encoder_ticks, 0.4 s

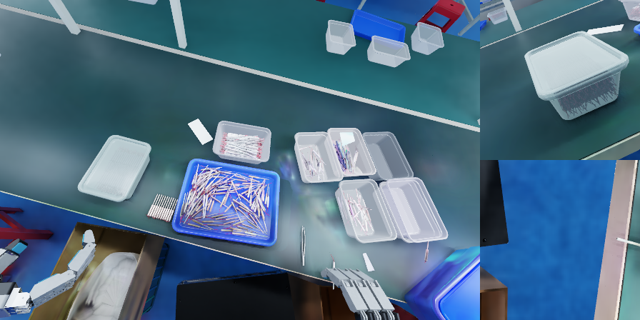R joints 53 -96 35 84 -134 -70 -65, 170 -212 39, 10 10 -99, -77 64 -1, 102, tips -102 -45 146, -139 -167 143, -110 -183 140, -82 -201 138. L joints -94 -52 -122 92 -102 -129 -27, 391 472 107, 94 -1 -35, -1 -100 1, 107, tips -104 45 145, -136 173 142, -106 187 141, -75 199 139. Camera 348 62 631, 41 -12 -90, -9 -99 10
2647,957,2443,3001,525,1257,1306,102,-102,-45,146,-139,-167,143,-110,-183,140,-82,-201,138,976,1457,657,3095,887,581,1737,107,-104,45,145,-136,173,142,-106,187,141,-75,199,139

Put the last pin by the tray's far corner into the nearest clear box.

2721,1062,2507,3073,583,1341,1309,79,-101,-53,143,-121,-143,145,-93,-158,142,-66,-175,139,976,1457,657,3095,887,581,1737,109,-103,46,145,-136,173,142,-106,187,141,-75,199,139
